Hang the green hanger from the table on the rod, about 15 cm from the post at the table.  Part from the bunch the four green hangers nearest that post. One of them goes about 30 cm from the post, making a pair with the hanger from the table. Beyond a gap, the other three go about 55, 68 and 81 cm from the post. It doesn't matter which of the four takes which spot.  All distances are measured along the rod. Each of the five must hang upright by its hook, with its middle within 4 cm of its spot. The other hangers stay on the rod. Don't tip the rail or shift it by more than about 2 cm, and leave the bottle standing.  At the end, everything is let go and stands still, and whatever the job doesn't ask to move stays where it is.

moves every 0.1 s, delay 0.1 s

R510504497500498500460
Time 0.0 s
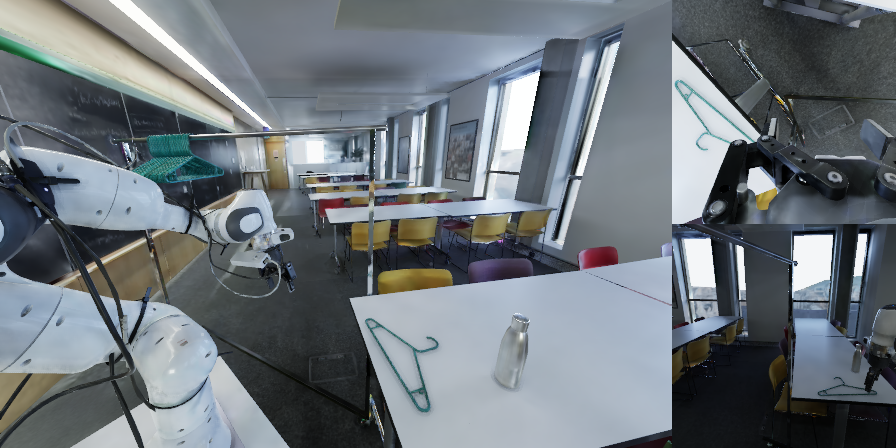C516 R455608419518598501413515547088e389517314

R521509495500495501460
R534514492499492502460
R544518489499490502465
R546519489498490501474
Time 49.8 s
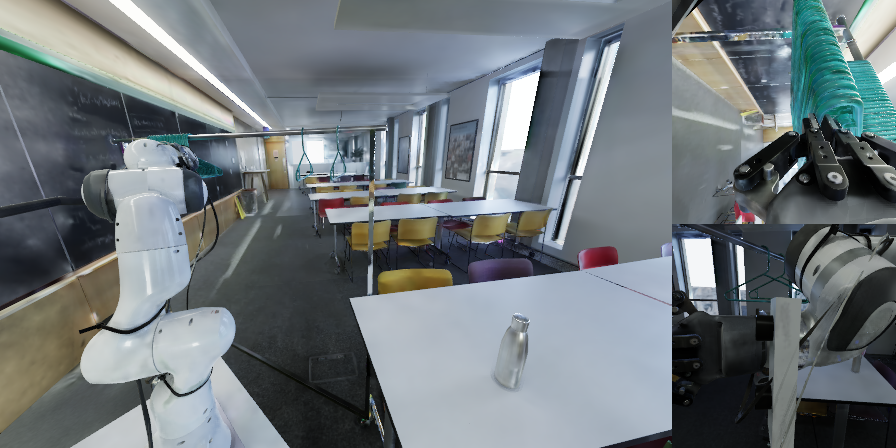C516 R304523523433493574509400499008e398517382

R501499499501500500492
R502499499501500500492
R502499499500499500492
R501499499
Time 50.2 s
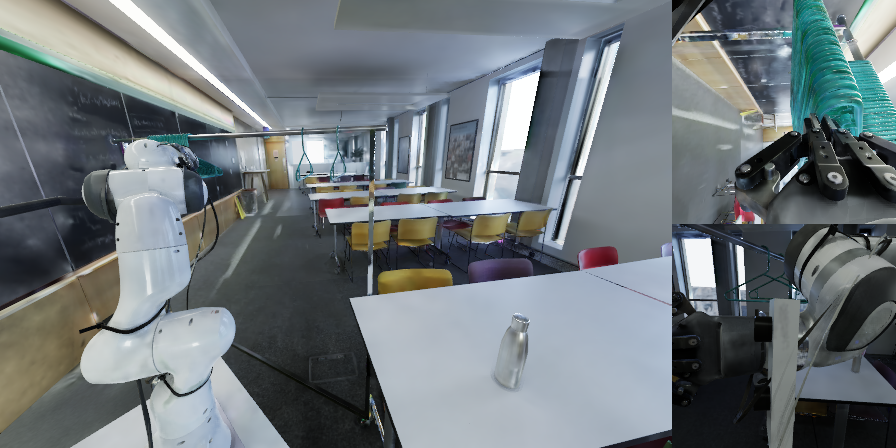C516 R304523523433493574509400499008e398517382

R501499498
R500499498
R499499497
R503493496
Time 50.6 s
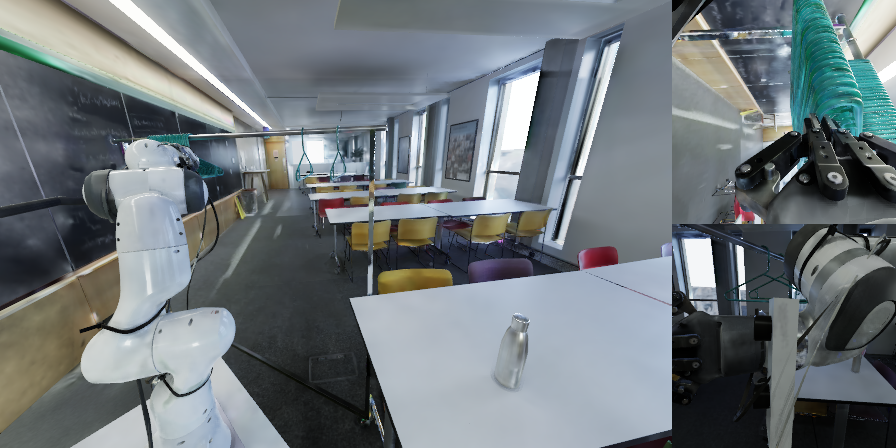C516 R304522523433493574509400499008e398517382

R506487494
R510482492
R512478491
R510484491
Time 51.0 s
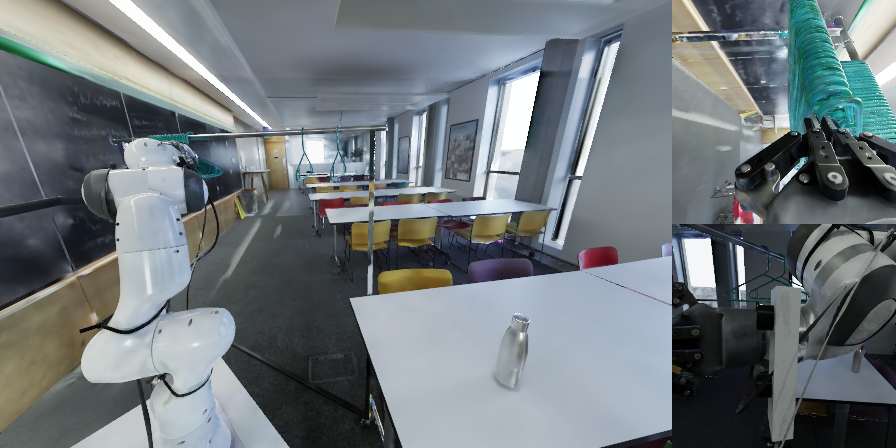C516 R306518523432492573509400498008e398516381

R507491492
R504499494
R503503495
R503504495
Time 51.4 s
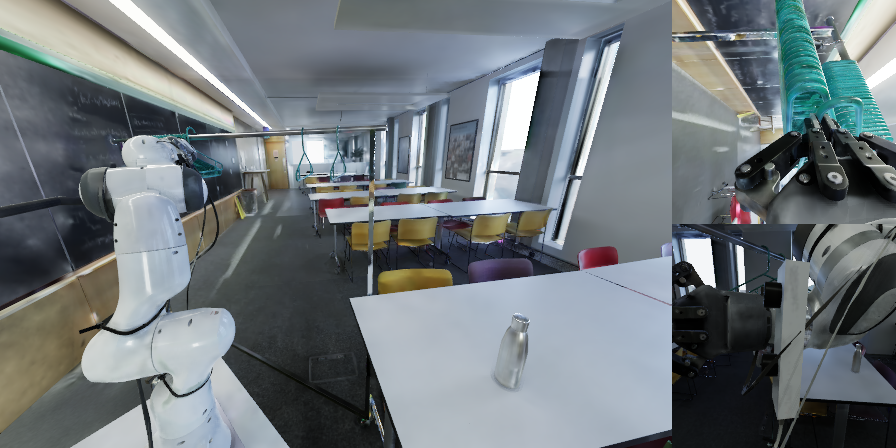C516 R307515522432492573510401498008e399516380

R503504496
R503503496
R502501496
R502500497
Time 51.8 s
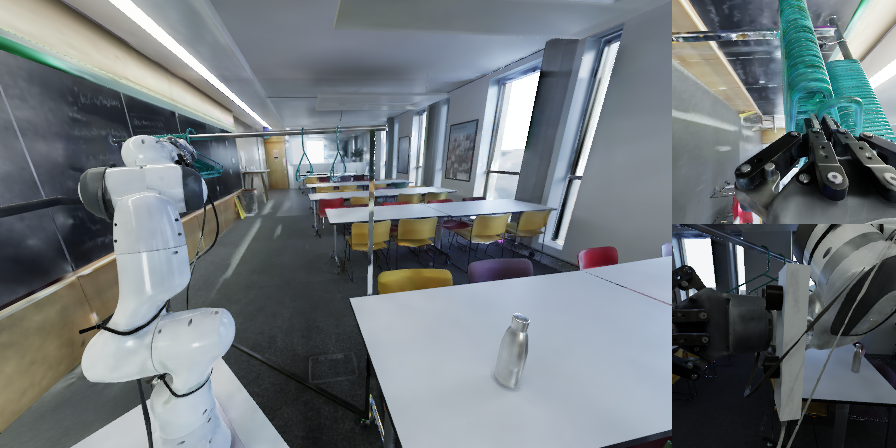C516 R307516522432493573509400499008e399515379

R501499498
hold
hold
hold
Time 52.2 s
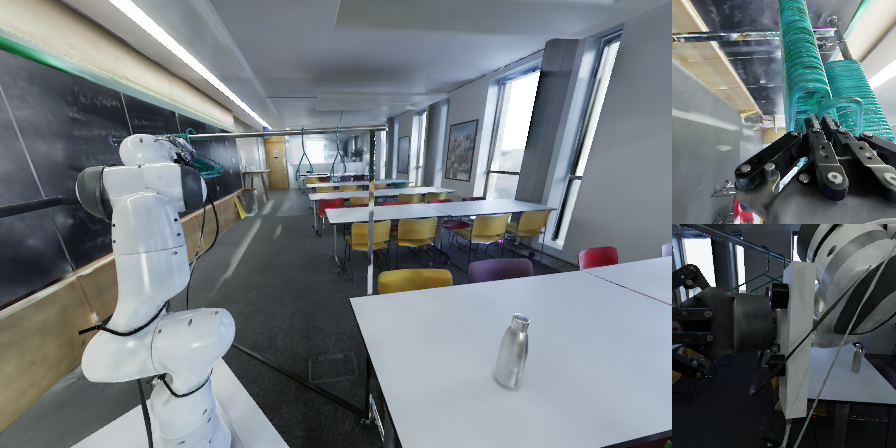C516 R308516521432493573509400499008e400515378

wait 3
R510497497
R520493494
R534492490
R542491486
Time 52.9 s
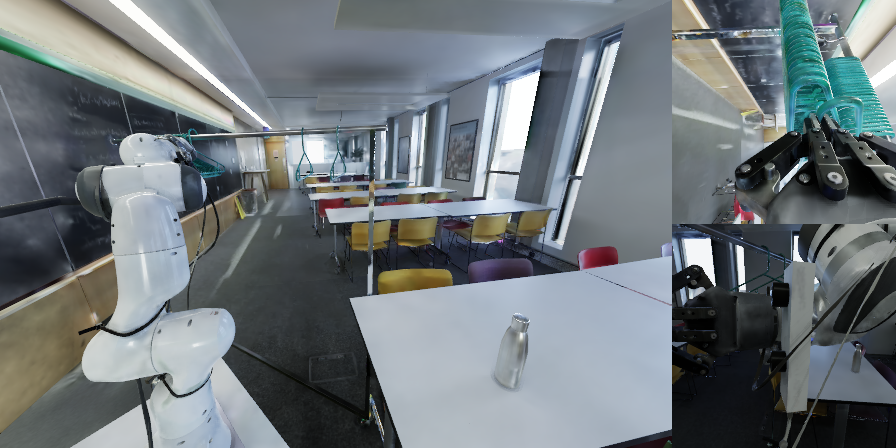C516 R312515521433494574508400500008e401514376

R542493484
R544496483
R545499483
R543500483
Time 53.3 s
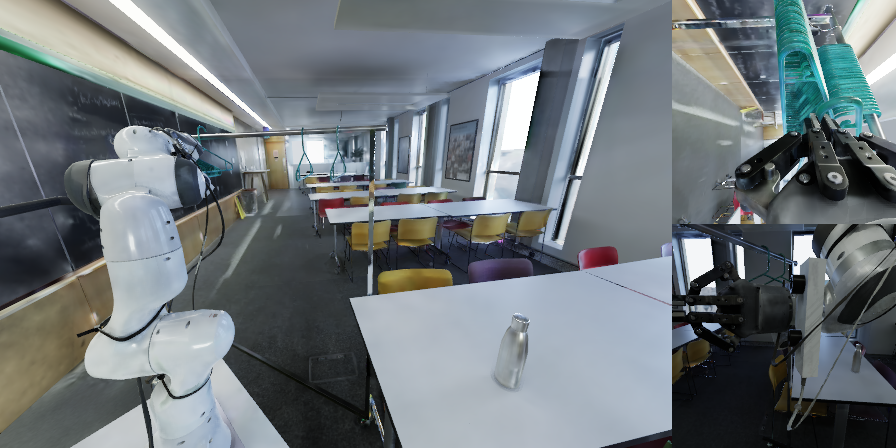C516 R325514519433494574508400499008e405511369

R545500483
R545500483
R543499484
R544499484
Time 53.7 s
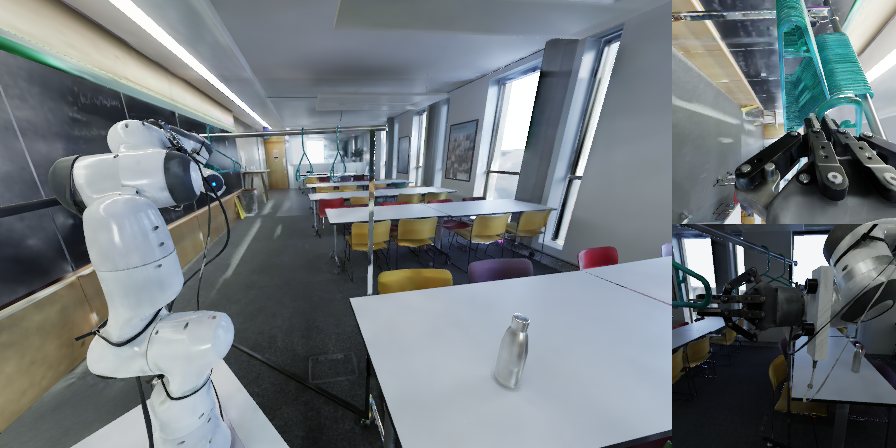C516 R339514517433494574508400500008e408508361

R545498484
R543497485
R544497485
R544496485
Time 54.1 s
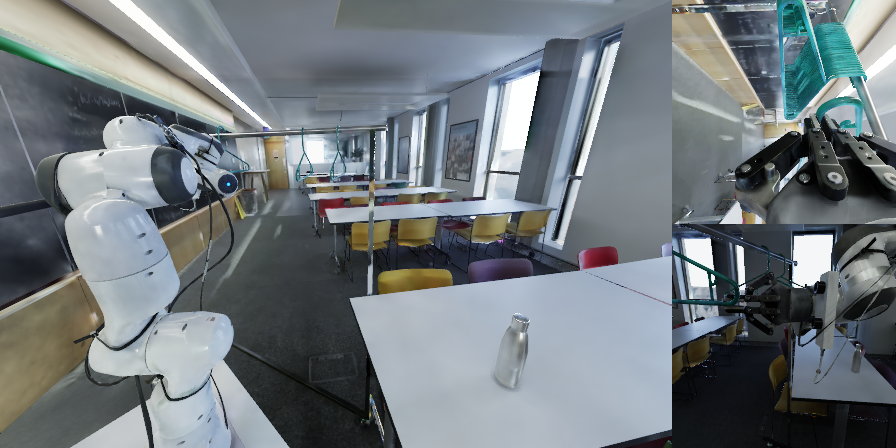C516 R353515514433495574508400500008e410507355

R541496485
R542496485
R543496485
R542495486
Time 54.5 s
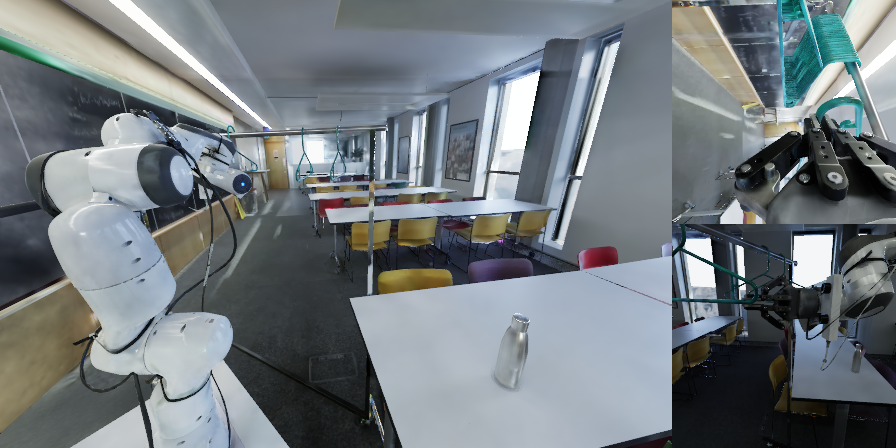C516 R367515512433495574508400500008e412507350

R543495487
R544494487
R541494487
R543495488
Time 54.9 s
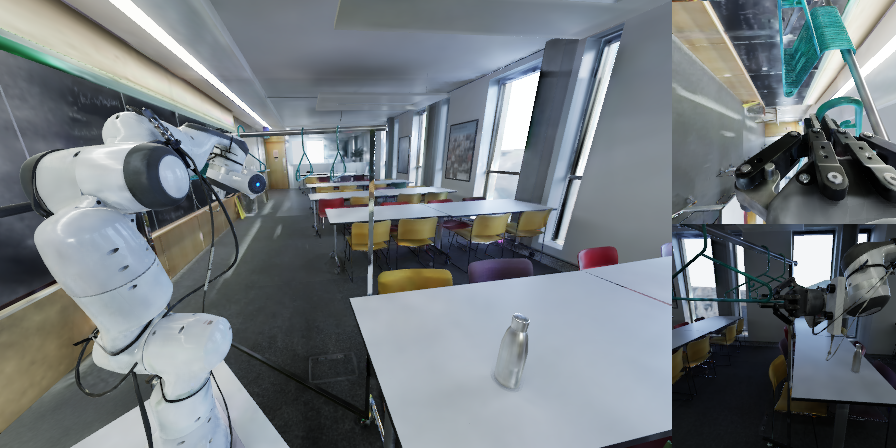C516 R381515509433495574508400500008e414507346

R543495488
R541495489
R528495492
R521499495
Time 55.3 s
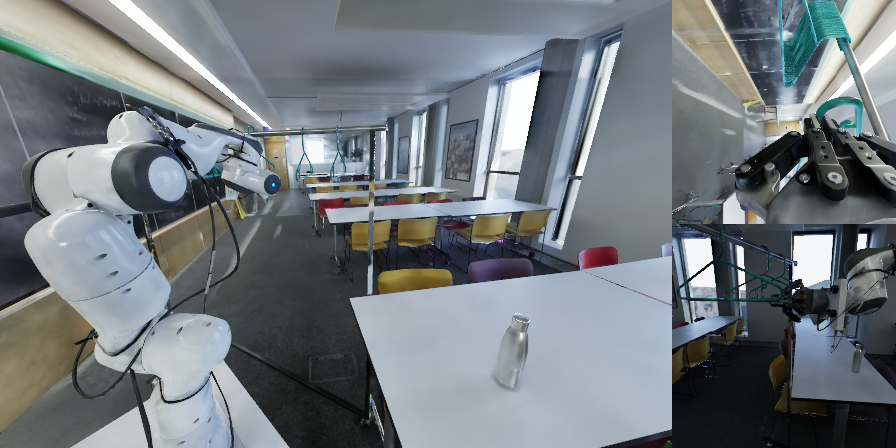C516 R394516507433495574508400501008e415506344

R516503498
R515505499
R516504501503499501492
R515503502503499500492
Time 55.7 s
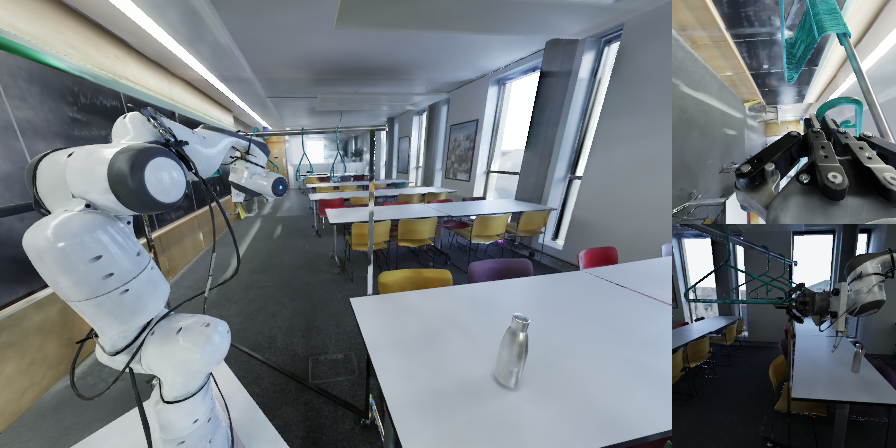C516 R398519506433495574509400502008e415507344

R511501503503499500492
R508501505504499499492
R505502506504499499492
R504504507504499499492
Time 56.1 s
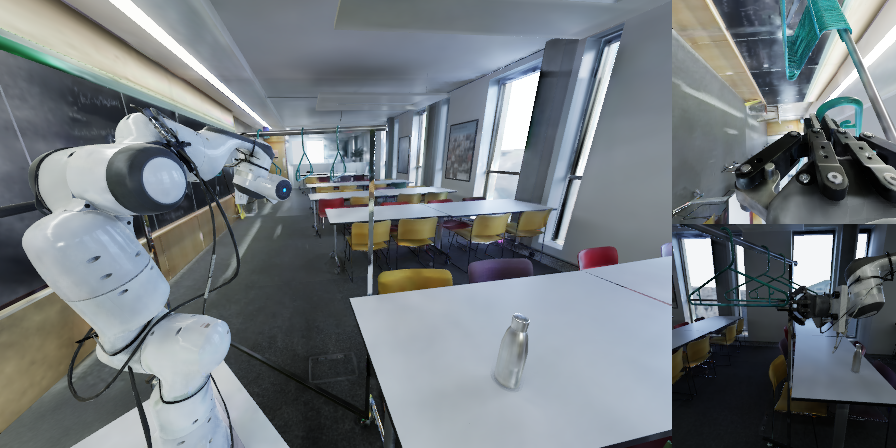C516 R401521506433495574510400502008e416507344

R504504507504499499492
R504504507504499500492
R504503507503499500516
R503502507503499500516
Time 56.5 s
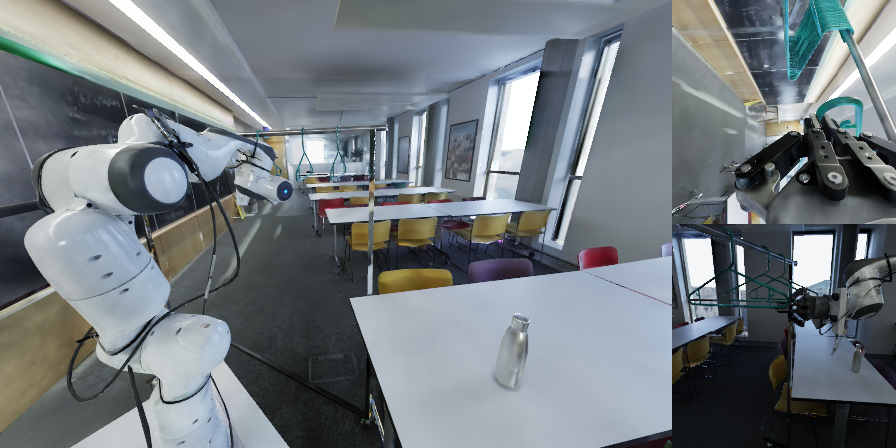C516 R401522506433495574509400501008e416506345

R503502507503499500516
R503499506503499500507
R503497506504499500500
R503496506503500501500
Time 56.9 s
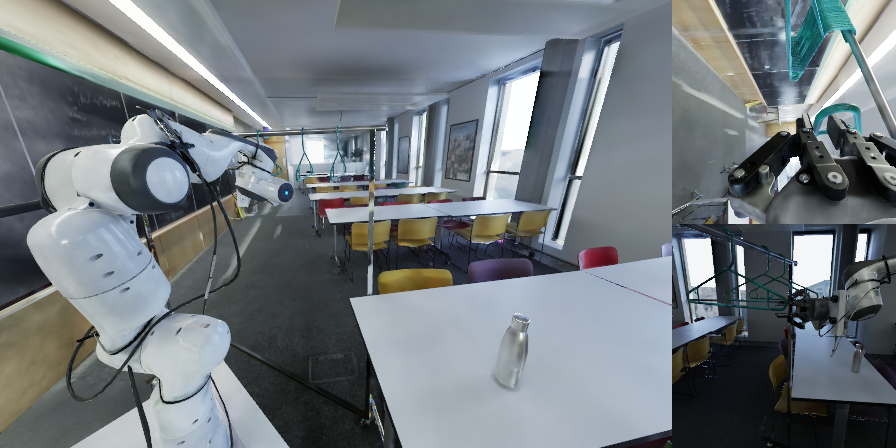C516 R401523506432495573509400501024e416506346

R503495506
R501495505
R500495504
R500496503
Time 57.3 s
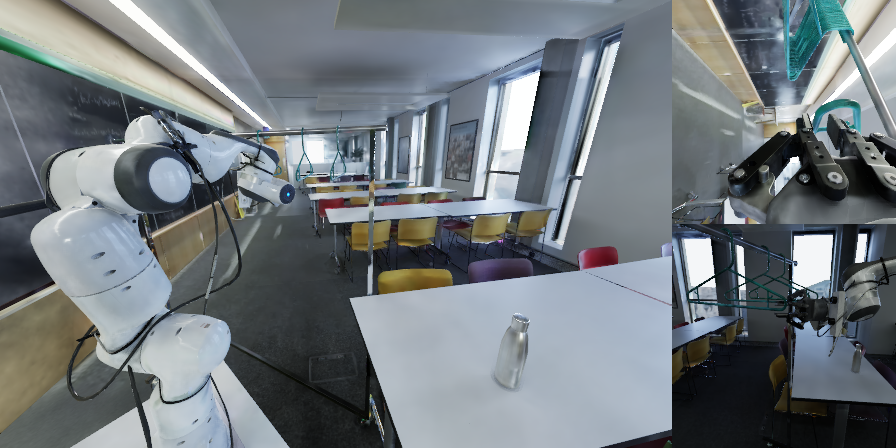C516 R402523507432493573509400499024e416506347

R500498502
hold
hold
hold
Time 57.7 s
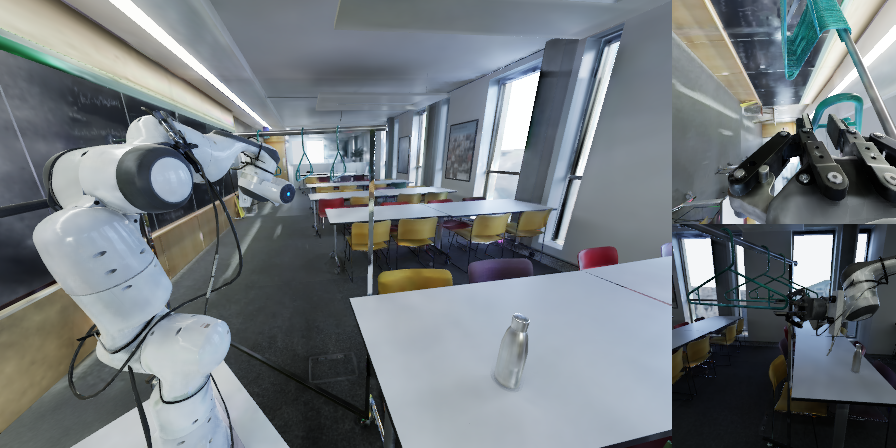C516 R402522508432493573510400499024e416506347

hold
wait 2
R504500488
R509500477
R506501463
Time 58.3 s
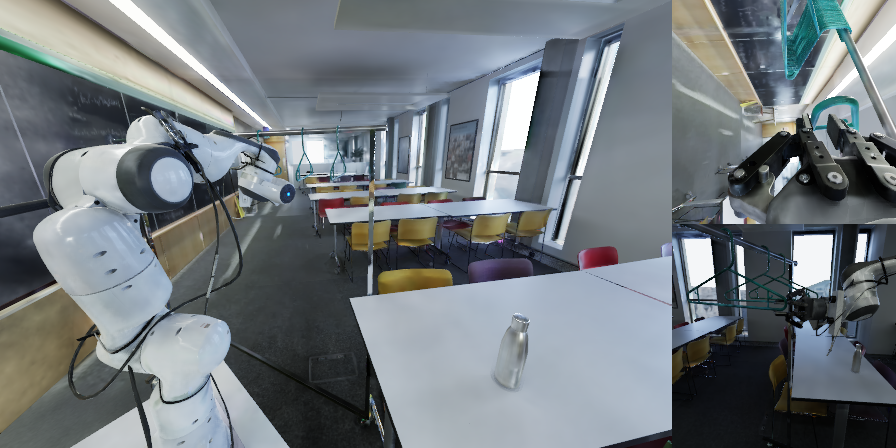C516 R403522508433492573510400499024e416507346

R500501449
R494502441
R479503445
R467505453
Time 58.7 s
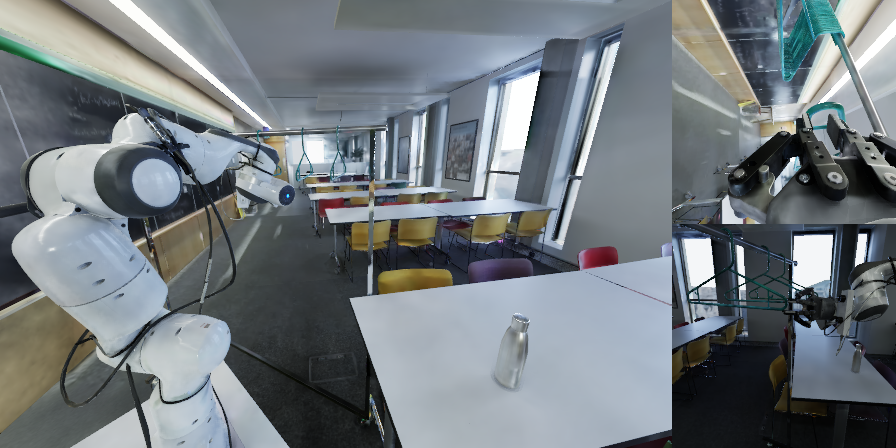C516 R403520498433490573511401497024e415507338

R462507463
R457507479
R456507491
R457506500
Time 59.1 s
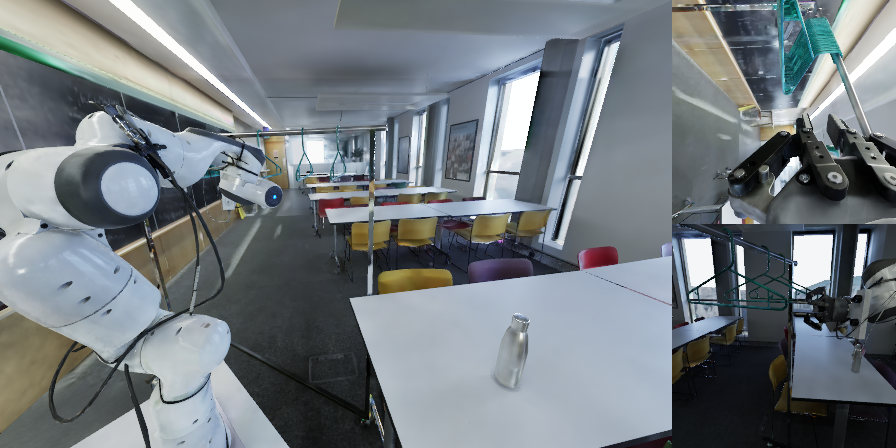C516 R390520491431491572511401498024e413508331

R457507507
R458505512
R460504516
R460502521
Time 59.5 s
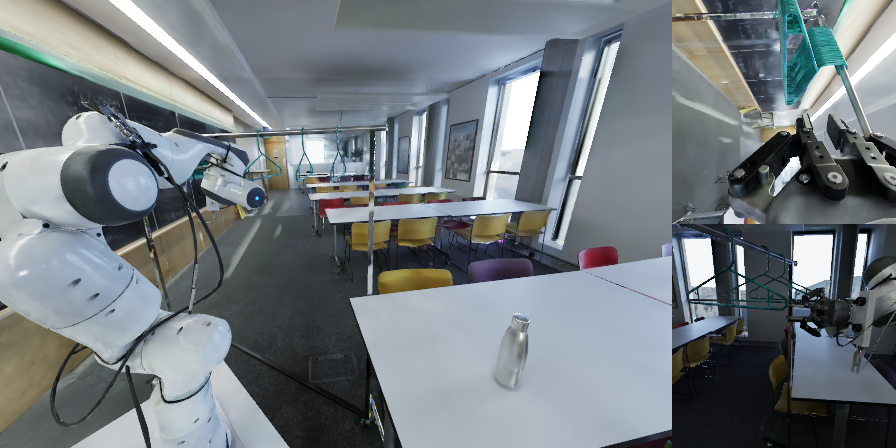C516 R378521492431491572511401499024e412508331

R460502524
R461502525
R460502526
R459501526
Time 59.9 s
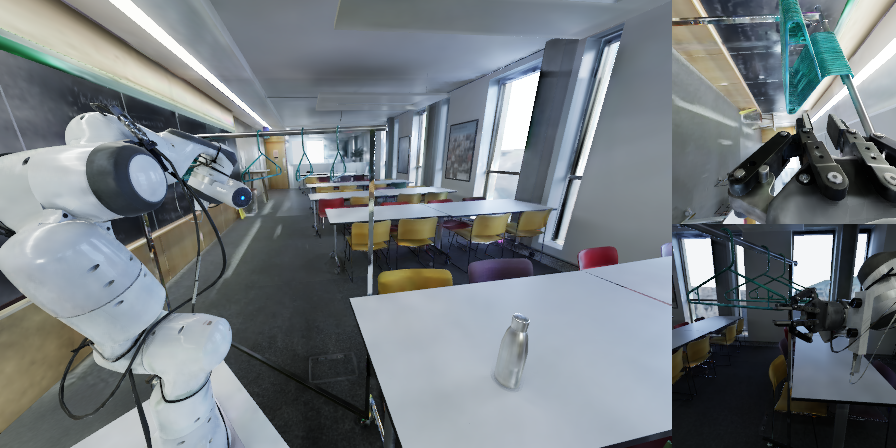C516 R363521498431491572511401499024e411507337

R460501526
R459501526
R459501527
R460501527
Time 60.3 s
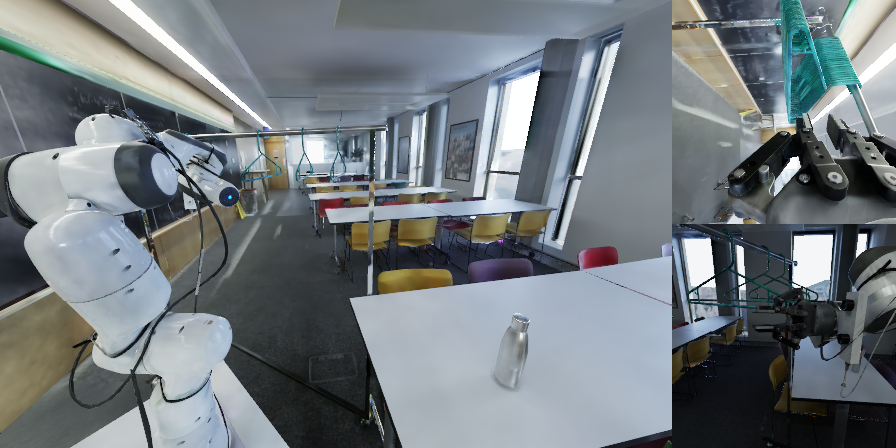C516 R350521503431491572511401499024e409507345

R459500527
R458500527
R459500527
R459500526
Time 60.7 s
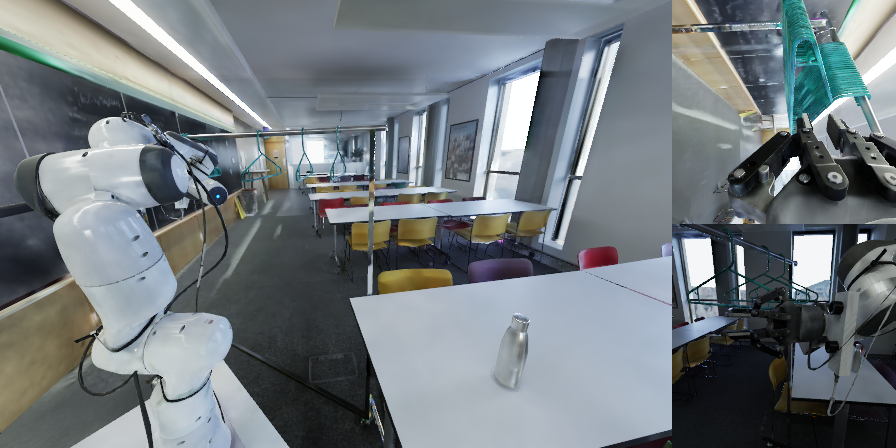C516 R337521509431491572511401499024e408507354

R463500525
R468500523
R473500521
R481500517
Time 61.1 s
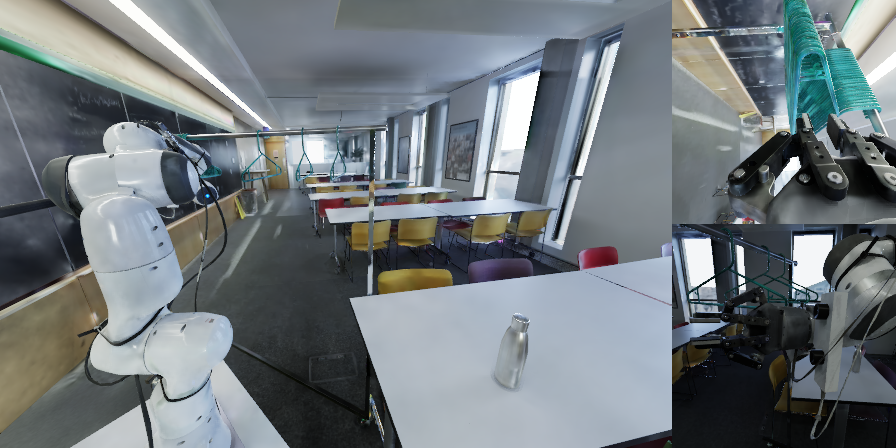C516 R327521513431492572511401499024e406509362

R485499514
R487499511500502498500
R489499509500502498500
R489500507
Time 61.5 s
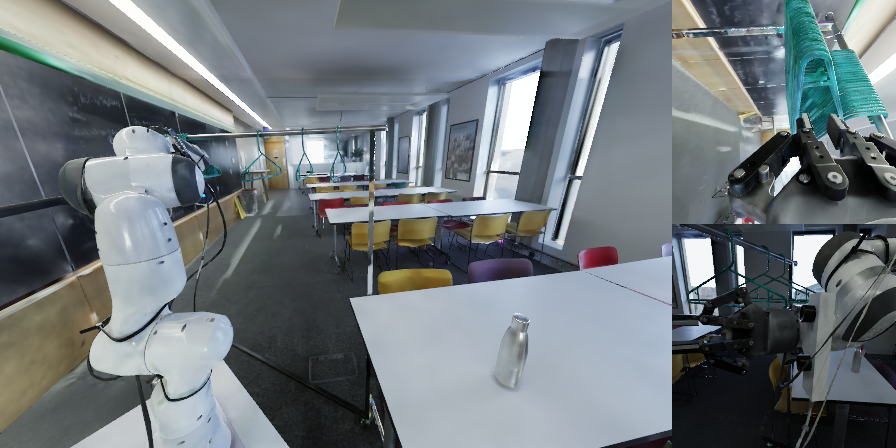C516 R322521516431491572511401499024e405510368

R490500507
R491500506
R491500506
R493500505
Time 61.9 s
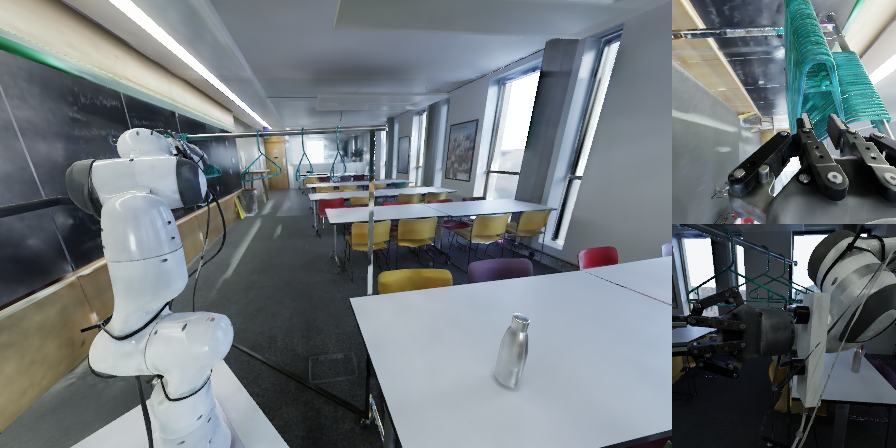C516 R319521518431491572511401498024e405511371

R495500504
R498500503
hold
hold
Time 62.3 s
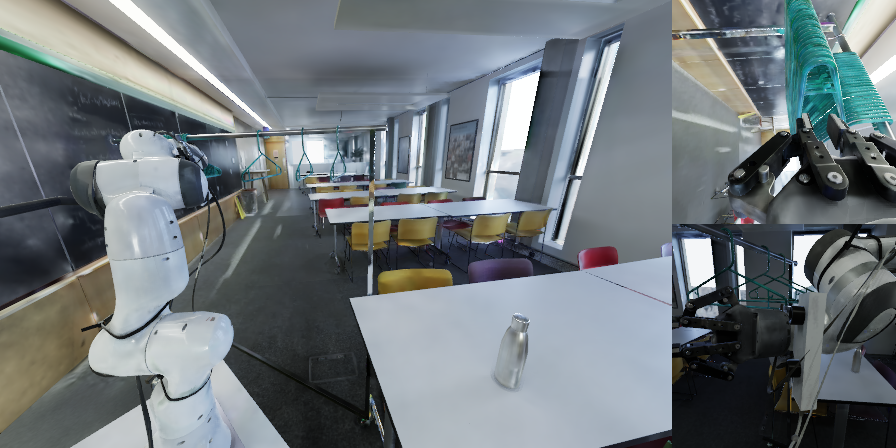C516 R317521519431491572511401498024e404512373

hold
hold
hold
hold
